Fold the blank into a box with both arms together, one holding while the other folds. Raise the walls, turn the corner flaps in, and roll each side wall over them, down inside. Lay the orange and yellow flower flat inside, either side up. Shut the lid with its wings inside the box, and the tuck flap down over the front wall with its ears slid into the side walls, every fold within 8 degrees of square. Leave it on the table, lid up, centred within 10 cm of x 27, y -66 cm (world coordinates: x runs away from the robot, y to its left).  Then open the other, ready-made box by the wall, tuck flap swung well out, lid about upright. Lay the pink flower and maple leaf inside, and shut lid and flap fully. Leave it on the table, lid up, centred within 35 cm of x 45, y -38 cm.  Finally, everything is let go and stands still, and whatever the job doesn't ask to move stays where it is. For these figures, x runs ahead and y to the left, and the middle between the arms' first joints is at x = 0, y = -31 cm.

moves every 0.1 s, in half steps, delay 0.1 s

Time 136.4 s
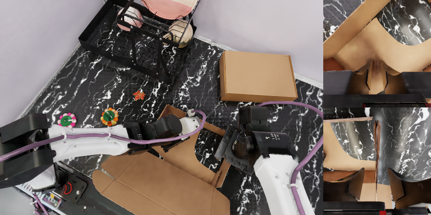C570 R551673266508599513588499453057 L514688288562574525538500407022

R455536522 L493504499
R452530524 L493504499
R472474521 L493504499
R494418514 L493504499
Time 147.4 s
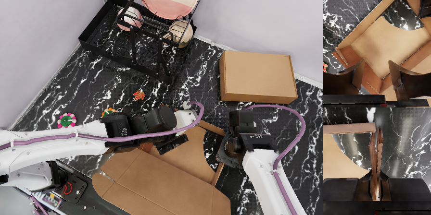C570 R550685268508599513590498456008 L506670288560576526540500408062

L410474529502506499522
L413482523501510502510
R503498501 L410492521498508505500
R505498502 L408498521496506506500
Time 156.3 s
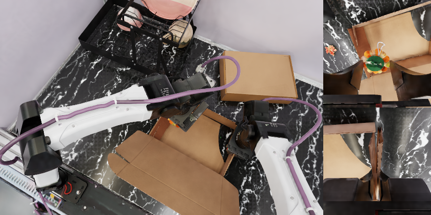C570 R559685275508599512587499451008 L515662300529591530572499431064

L552524501
L523554506502496504490
L499560512502496504490
L502572517
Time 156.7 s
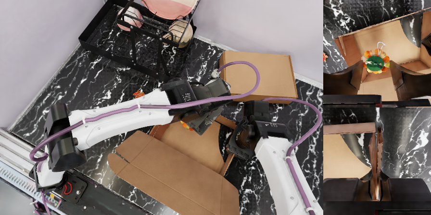C570 R559685275508599512587499451008 L524666298529591529572499431064

L510570520
L515568521504496496490
L515564521505496497490
L513554521505496497490
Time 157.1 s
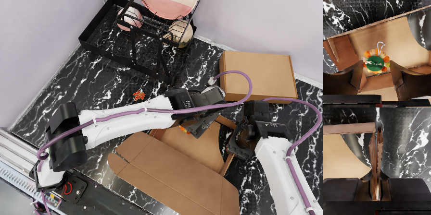C570 R559685275508599512587499451008 L523676298527592529572500431064

L511544521505496497490
L507536519505496497490
L507526519
L502526517
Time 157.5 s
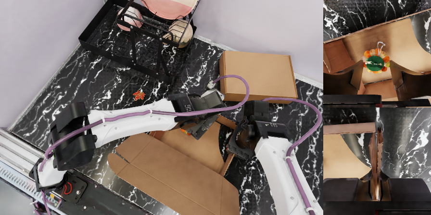C570 R559685275508599512587499451008 L525682299528591530573500431064

L501526515
L498530514
L498532514
L498530514
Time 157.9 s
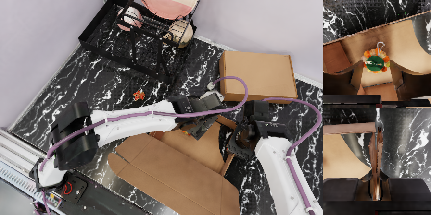C570 R559685275508599512587499451008 L525684299529591530573500431064

L498524514
L498516514
L498512514
L496512513
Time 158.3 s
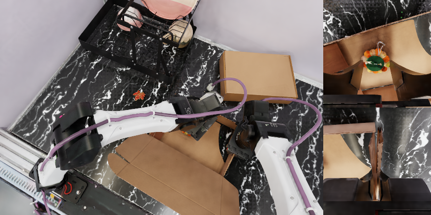C570 R559685275508599512587499451008 L525686299529591530573500431064

L495512512
L494510510
L496504509
L498500505
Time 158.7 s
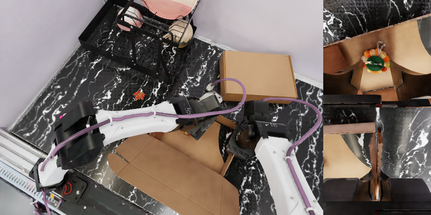C570 R559685275508599512587499451008 L525688300528591531573501432064

hold
hold
hold
hold
L500500500498502501517
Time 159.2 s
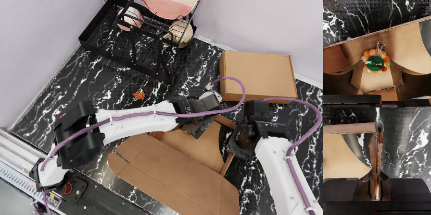C570 R559685275508599512587499451008 L525688301528591532574501432064

L499500498498502501517
L499498498498502501515
hold
L501496497
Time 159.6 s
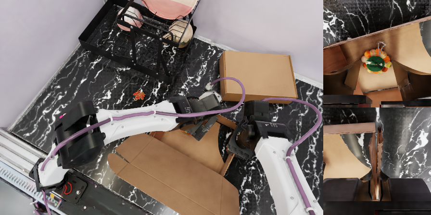C570 R559685275508599512587499451008 L525688301528591532574501433079

L501496497
L501496497
L501496497
L502496499
L502496499
L502496499
L504496500
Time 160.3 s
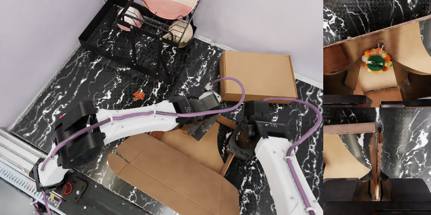C570 R559685275509599512587499451008 L524688301527591531574501433079

L504496500
L505496502
L505496502
L505496502
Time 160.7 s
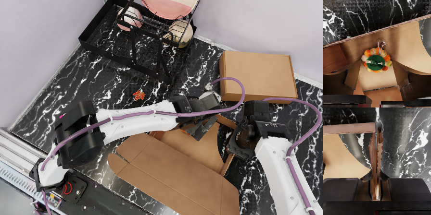C570 R559685275509599512587499451008 L524688301527591531574501432079

hold
hold
hold
R500500500500500500540
R500500500500500500540
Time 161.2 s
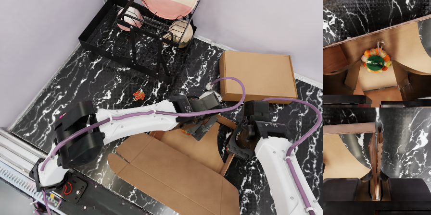C570 R559685275508599512587499451010 L525688301528591531573501432079

R500500500500500500540
R502500499500500500536
R502500499500500500532
R500500500500500500520
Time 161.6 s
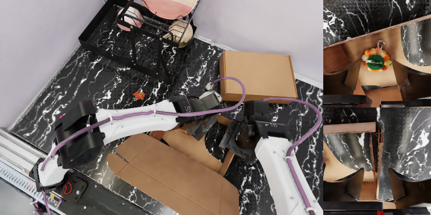C570 R559685275508599512587499451069 L525688301528591531573501432079

hold
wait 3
R505472497 L499464498
R509444496 L496430497
R511416495 L495396494
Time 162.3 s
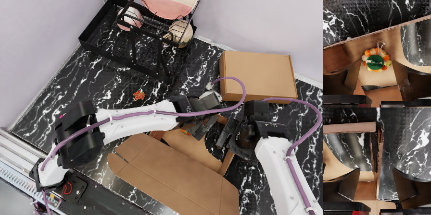C570 R559685274508599512587499451080 L525687301528591531573501432079

R516390501 L486378489
R518378500506498499500 L477366485
R516376492 L469362482
R514396475504500500500 L439380486498492501500
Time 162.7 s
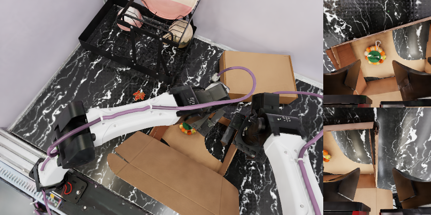C570 R561674276508599512586499449080 L527673302529590531573500432079

R512418461505504502500 L410406489496486497500
R511434450507508501500 L385430493494482496500
R513440449510512502500 L379444500493478495500
R511448450510512502500 L390454508493476490500
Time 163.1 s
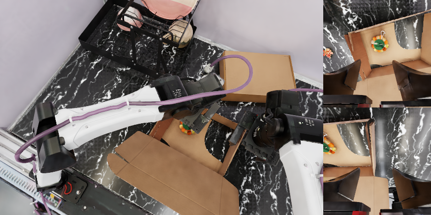C570 R563662272508598516585501447080 L518660301529590532575499434079

R511454454511514504500 L399462504493476490500
R510458457511516504500 L406464500494476487500
R510458457511516504500 L408462499493476486500
R510456457511516504500 L408462499493476486500
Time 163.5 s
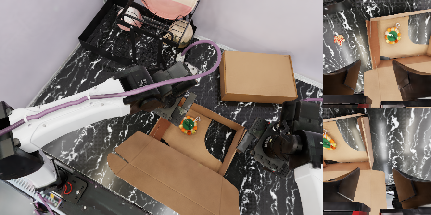C570 R565655265508597521581506441080 L501654303528590534583495444079

R508458449513516504500 L405462494492476484500
R506460441515518504500 L405466485492474484500
R505464437513518504500 L410474476490474485500
R504466431518520504500 L412478463489472483500
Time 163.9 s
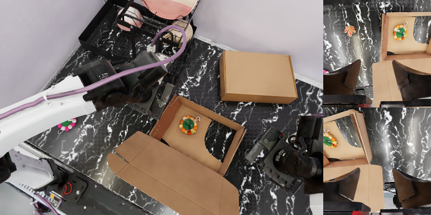C570 R566650258509596526576510436080 L489648304530588536587490452079

R503472425519522506500 L415484451487470484500
R502480414519524506500 L412492441486468485500
R501476417521524505500 L412492436486466485500
R502476419522522504500 L411494437486464485500
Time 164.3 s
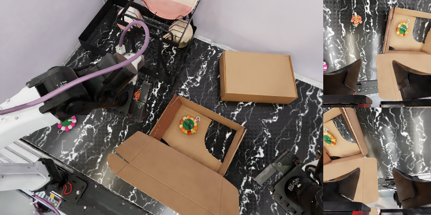C570 R567646245511594532568517429080 L477644299533586538591481464079

R500480420521522505500 L409498438484462486500
R481486422519522506500 L423502427482462487500
R463488431517518507500 L440506420483462488500
R454492443515516508500 L455510419482466491500
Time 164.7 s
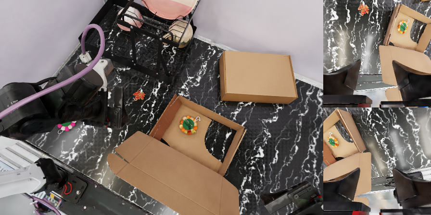C570 R568643232516590542558526423080 L466640292536584541593470479079

R466496463508512507500 L467518443485474496500
R471500472506510508500 L469520455487474500500
R474502479504510507500 L471522463489474501500
R474504479504510507500 L472522462490476503500
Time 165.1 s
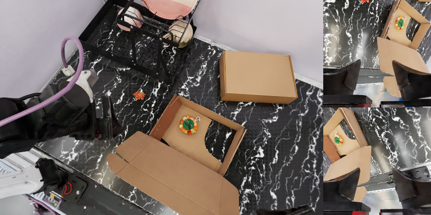C570 R562641225517586547552533421080 L463638283537583541593464490079

R477504480503508505500 L473520464492478502500
R479498484504506504500 L473518473495480503500
R481500485502506504500 L475520477496480504500
R483502488502506504500 L473522478496482504500
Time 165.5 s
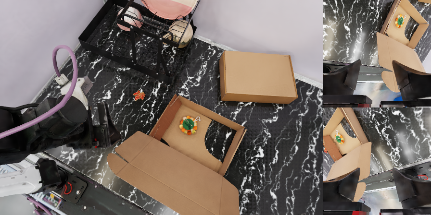C570 R559640222518585550549536420080 L463637278537583541592461495079

R483504488502504504500 L474522479496482504500
R487504488501506502500 L472520480496484504500
R493504490 L473522487496486506500
R497504495 L476522492496488506500
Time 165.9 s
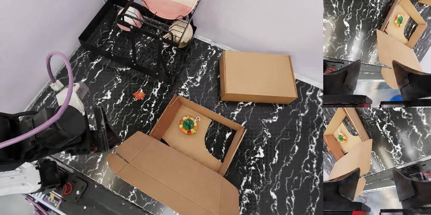C570 R556640220517584552546540421080 L462637275537583542591459500079

R502504499 L479524497497490508500
R503506501 L479522497499492507500
R503504501 L479522497499494507500
R503504501 L479522497499494507500
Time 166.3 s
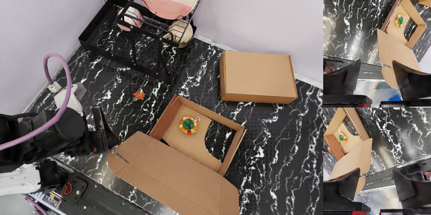C570 R555640220518584552545540420080 L462637275536583542591459502079

R503504501 L481520498499494507500
R503502501 L488512499498496505500
R503502501 L496506500
hold
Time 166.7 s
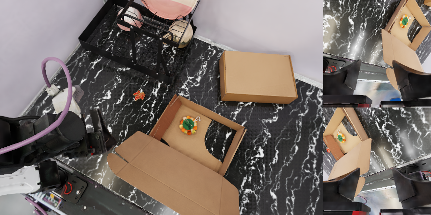C570 R556640220518584551546539420080 L459639274533585542592462505079

hold
hold
hold
hold
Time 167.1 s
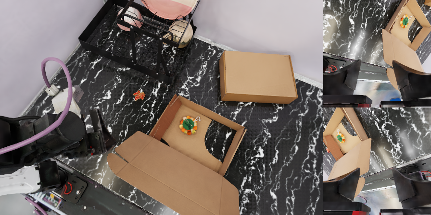C570 R556640220518584550545538420080 L459639274532585542592462505079

hold
R522502522495492498482 L505506529498508505483
R542506544489486496482 L510510555496516511483
R561508564485478496487 L515514580495524516487
R555498560493478495500 L525506559496530509500
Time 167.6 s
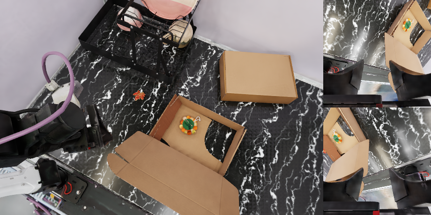C570 R559643222516588544546533418062 L457641280527587542594467508063

R545488572497472490500 L551496553496540504500
R533484580501468488500 L566484552498542501500
R529480590498466487500 L576476563500542500500
R521490601495466489500 L587486566499540503500
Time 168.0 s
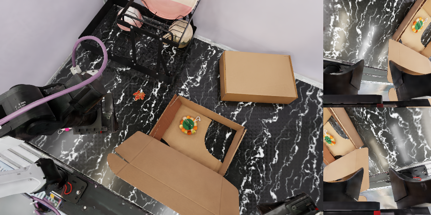C570 R566646233510593536556524421062 L463646290520593532598480497063

R513498603492468488500 L591494557498540505500
R507496599494470487500 L596492553498538505500
R505490578498478487500 L577486538500532500500
R504496574496478488500 L574492532500530500500
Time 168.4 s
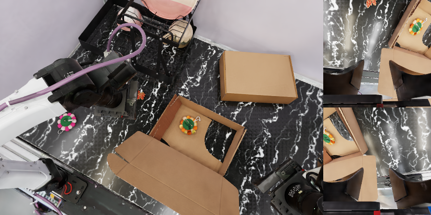C570 R567649246507595529566518427062 L473649298517595526598487486063

R500502576495478489500 L574500523497532504500
R496508587490474489500 L589504530496534506500
R489524586488472490500 L591522522494534510500
R482534576488472490500 L583536510492534511500
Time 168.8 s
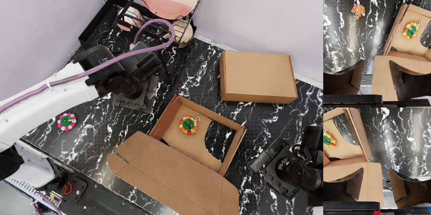C570 R566654259506597523575510435062 L485653305514596523596493473063

R478536567489474492500 L574536501492532511500
R477534570491474491500 L574534501492532511500
R478536573491474491500 L576534505494530510500
R478536573491474491500 L574536505494530510500
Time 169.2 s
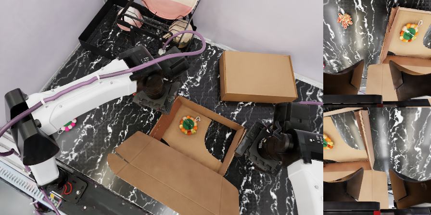C570 R562662267506599515582504443062 L495661306508598518593499463063

R487550549495482494500 L548552498495522507500
R494562528500488496500 L525562496496516502500
R503556510503494496500 L508556494497510499500
R504558504504496496500 L510556497499508494500
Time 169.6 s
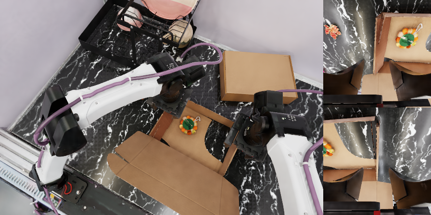C570 R559672274506599511586500450062 L501672306503599514589504455063

R504552509504496496500 L518544504502506490500
R503550510504496496500 L521542505502506490500
R502544508 L521534505502506490500
R502528508 L520520504502506490500
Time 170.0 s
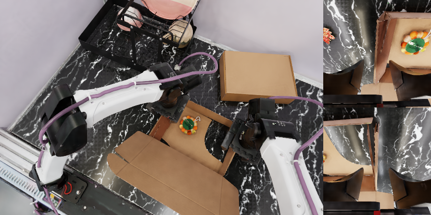C570 R559681274507599511586499450062 L501681306503599514589503455063

R501520506 L516522501501506493500
R500518504 L513520500499506494500
R500520500 L513520500499506494500
R499522498 L511522499500506496500
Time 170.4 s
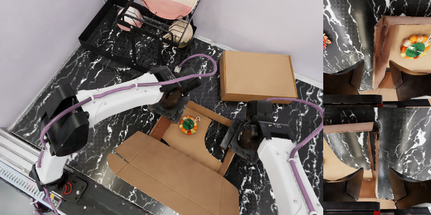C570 R560684275508599513586500450062 L501684307505599515589503455063

R499522498 L511522499498506496500
R499520498 L510522497498506496500
R499518498 L510520497498506496500
R499512498 L507514496498506496500
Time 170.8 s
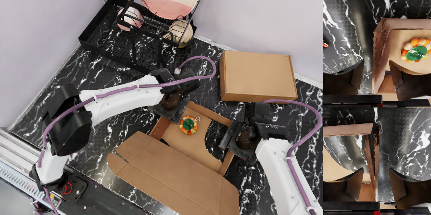C570 R560687275508599513586500450062 L501686307505599515589502455063

R499506498 L508508498498506496500
R498502496 L508504498498506496500
R498502496 L508502498498506496500
R499502494 L507504496496506497500
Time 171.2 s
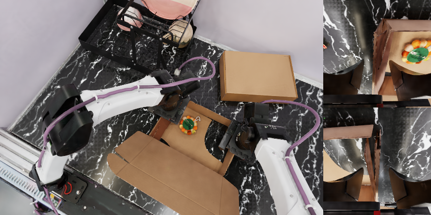C570 R560688275508599514586500450062 L502687307506599515589502455063

R497502495 L507504496496506497500
R497502495 L506502495496506497500
R498500496 L504502496
L505500497
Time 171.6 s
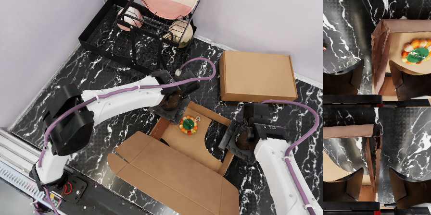C570 R560688275508599513587499451062 L502688307506599515588501453063

L504498498
hold
hold
hold
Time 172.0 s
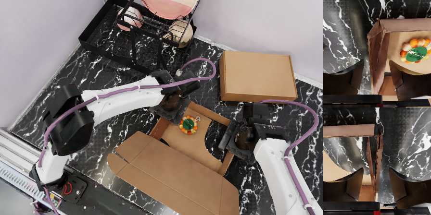C570 R560688275508599513587499452062 L502688306507599513588500452063

hold
hold
hold
hold
hold
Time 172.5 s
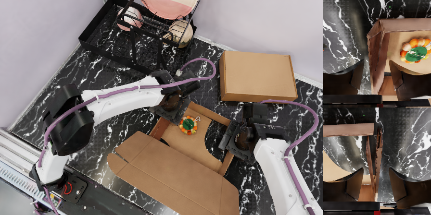C570 R560688274508599513587499452062 L502688306507599513588500452063

hold
hold
R500500500501500502460 L502500499501498502460
R500502500501500502460 L502500499501498502460
R502502499501500502460 L504500498501498502460
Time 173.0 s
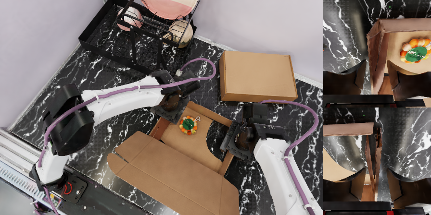C570 R560688274508599512587499452038 L502688306507599513588500452038

R502502499500500500476 L504498500502498499475
R502502499500500500480 L506496499502498499480
R505502497500502500493 L504496503503498501493
R504502500500502500493 L504496503503498501494
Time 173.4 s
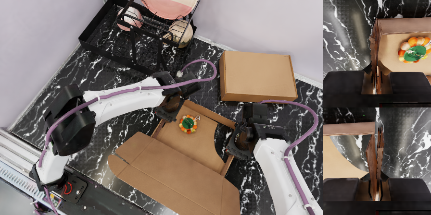C570 R559688274508599512588499452007 L503689305508599513587500451008

R504502500500502500493 L505496502503498501494
R504504498 L505496502
R504504498 L508498503
R502504499 L507496501
L506496504
L506496504
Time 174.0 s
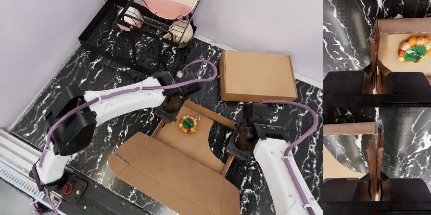C570 R560688274508599512588499452007 L503689305507599512587500451007

L506496504
L505496502
L505496502
L505496502
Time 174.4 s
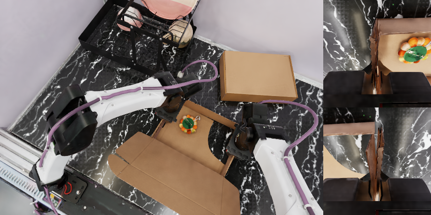C570 R560688274508599512588499452007 L503689305506599513587501451007

L505496502
L505496502
L505496502
L505496502
L505498502
L506498504
L505498502
L505498502
L505498502
L505498502
L505498502
L505498502
L505498502
L505498502
L505498502
L505498502
L505498502
L505498502
R500502500501500502540 L505498502501500497540
R500502500501500502540 L505498502501500497540
R500502500501500502538 L501498502500502500538
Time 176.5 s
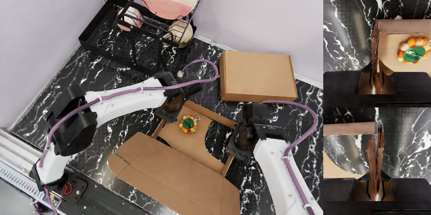C570 R560689274508599512588498452028 L505688306508599515589500454028

R501496506503500501506 L485504492496506506507
R502494508 L477506489496506509500
R501494506 L477506489496506509500
R503494505 L477506489496506509500
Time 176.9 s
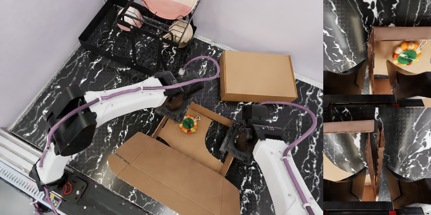C570 R559689273508599512588499452049 L507688307510598516589498455049

R503494505 L479506488496506509500
R503456505 L482466491497506508500
R501416506 L486428494496504506500
R501380506 L494388496
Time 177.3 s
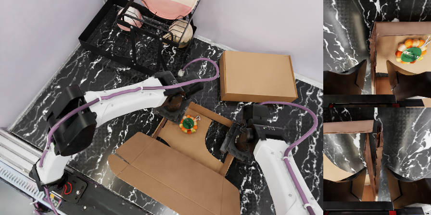C570 R560688274508599511587499452049 L504687306506599514588501453049

R501358502 L504360503
R498388487 L500394500
R496424478 L488436495
R496456473 L482474491
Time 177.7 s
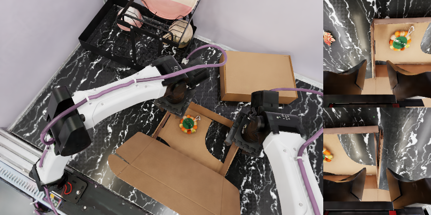C570 R560674278508599514588500452049 L506672307508599515588500452049

R496472479 L488482495
R498474487 L498482501
R499474494 L504482503
R499474498 L504482504504500494500
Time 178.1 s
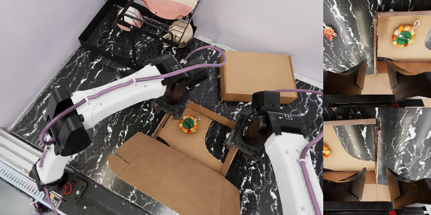C570 R560673275507599510588499452049 L503671305504599512588502452049

R500476500 L507482505504500494500
R500482504 L507484505504500494500
R499492503 L506488504504498494500
L504494504
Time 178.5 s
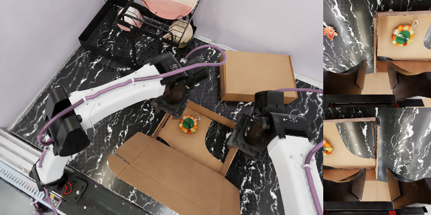C570 R560669274508599513588499452049 L504670305505599513588502452049

R500506500 L504498503
R500506500 L504504503
R500506500 L503508501
R500506500 L500508500
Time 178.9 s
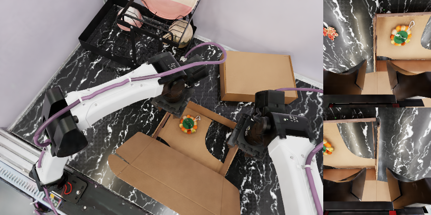C570 R560669274508599513588499452049 L504668306508599514588500452049

R500506500 L499508498
R500506500 L497508499
R500506500 L496508497
R500506500 L495508498
